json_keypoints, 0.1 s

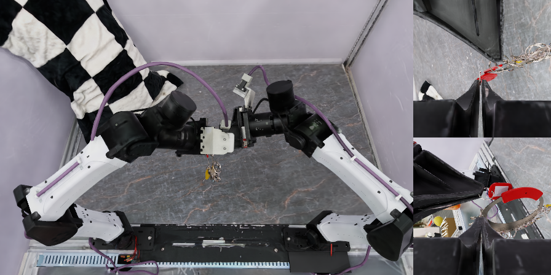R 176 0 321, 5 94 -33, 48 -31 -82, 1. L 184 39 327, 30 -65 -70, -91 4 -42, 1. Camera -164 9 963, 49 3 -87, 1 -100 -3
{"right": {"points": [170.3, -113.1, 360.6, 171.1, 3.3, 329.5, 181.3, -3.4, 312.1]}, "left": {"points": [148.1, 116.4, 410.8, 174.2, 39.1, 322.2, 193.6, 38.2, 331.3]}}

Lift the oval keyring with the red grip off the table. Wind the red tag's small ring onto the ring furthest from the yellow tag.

{"right": {"points": [170.2, -113.1, 360.6, 171.4, 3.1, 329.1, 181.0, -3.2, 312.7]}, "left": {"points": [143.2, 113.4, 418.2, 172.5, 37.8, 329.2, 190.7, 37.6, 337.6]}}
